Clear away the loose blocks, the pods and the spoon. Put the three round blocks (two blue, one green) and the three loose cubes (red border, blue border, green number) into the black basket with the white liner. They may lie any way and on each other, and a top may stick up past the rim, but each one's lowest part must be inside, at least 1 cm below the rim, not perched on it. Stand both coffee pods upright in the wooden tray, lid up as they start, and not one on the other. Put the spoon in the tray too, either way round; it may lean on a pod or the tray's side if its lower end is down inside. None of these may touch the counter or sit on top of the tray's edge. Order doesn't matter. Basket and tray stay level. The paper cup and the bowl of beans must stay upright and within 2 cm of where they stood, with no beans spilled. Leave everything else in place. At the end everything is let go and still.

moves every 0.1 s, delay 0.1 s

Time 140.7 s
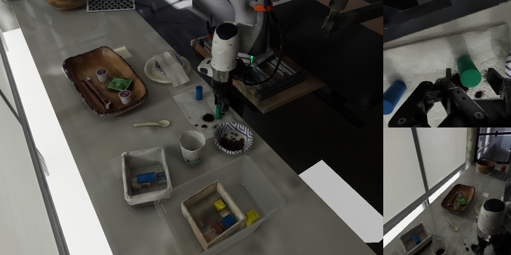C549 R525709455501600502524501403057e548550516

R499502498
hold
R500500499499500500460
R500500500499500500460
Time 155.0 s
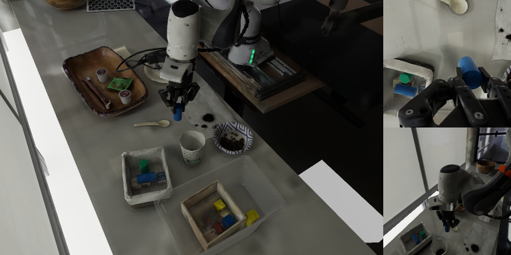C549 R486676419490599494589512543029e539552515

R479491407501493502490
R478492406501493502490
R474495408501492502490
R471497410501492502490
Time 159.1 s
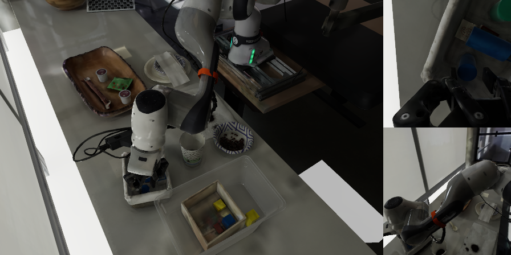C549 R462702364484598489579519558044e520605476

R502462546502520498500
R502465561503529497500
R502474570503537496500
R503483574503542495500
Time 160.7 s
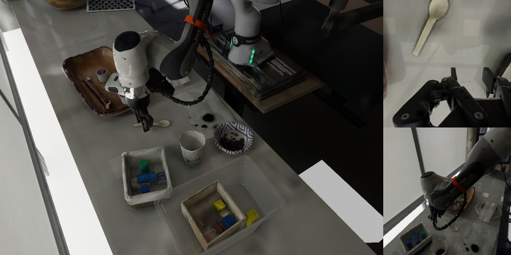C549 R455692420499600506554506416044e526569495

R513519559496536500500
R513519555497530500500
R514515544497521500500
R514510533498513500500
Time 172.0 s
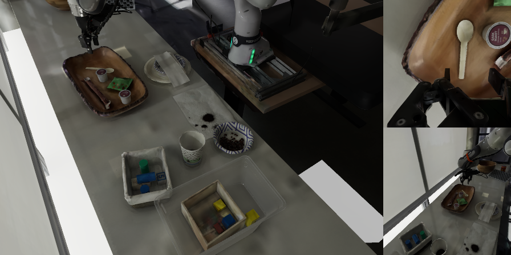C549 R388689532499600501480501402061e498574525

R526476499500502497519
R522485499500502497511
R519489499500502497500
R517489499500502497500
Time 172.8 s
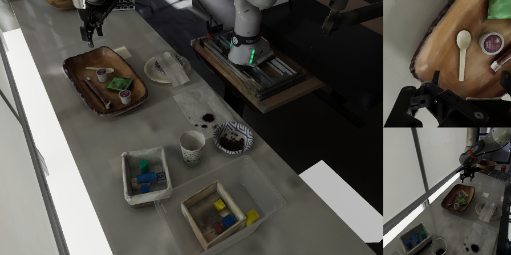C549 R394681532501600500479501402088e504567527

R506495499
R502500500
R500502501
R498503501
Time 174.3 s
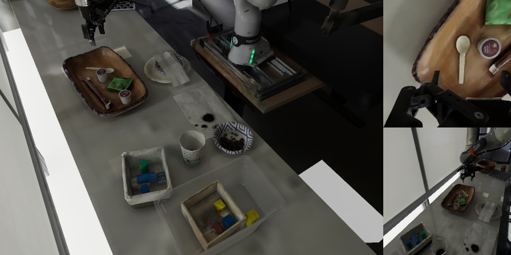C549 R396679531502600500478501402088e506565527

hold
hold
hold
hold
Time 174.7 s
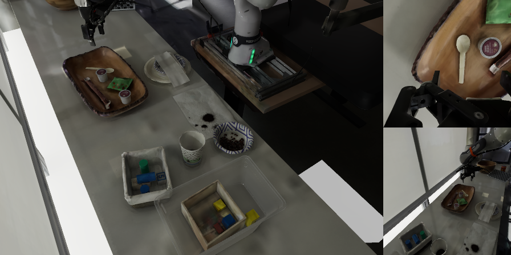C549 R396679531502600501478501402088e506566527

hold
hold
hold
hold
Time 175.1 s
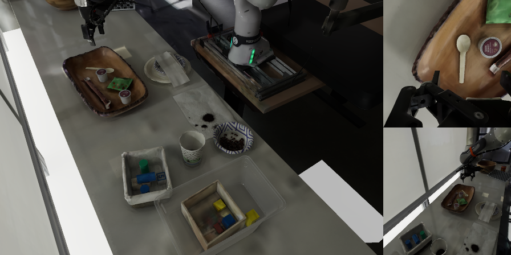C549 R396679531502600501478501402088e506566527

hold
hold
hold
hold
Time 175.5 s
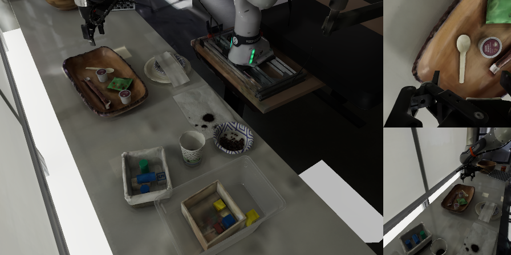C549 R396679531502600501478501402088e506566527

hold
hold
hold
hold
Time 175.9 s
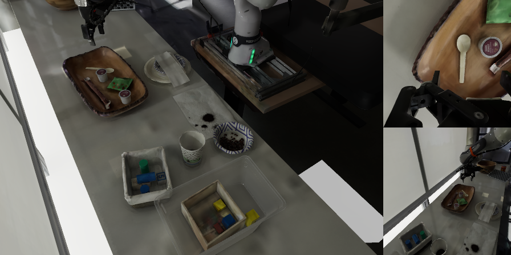C549 R395679532502600501478501402088e506566527

done
